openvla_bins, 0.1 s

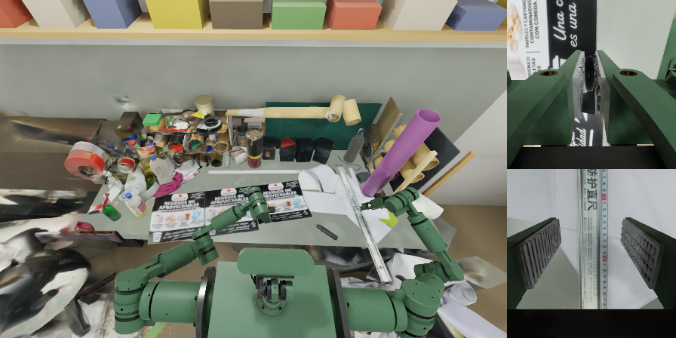R 616 211 1197, -1 33 94, 100 -6 3, 54. L 83 270 1184, 23 51 83, 14 82 -55, 9. Camera 1190, -1 -62 -79

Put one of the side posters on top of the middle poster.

128 128 128 128 128 128 168 127 112 116 136 127 129 0
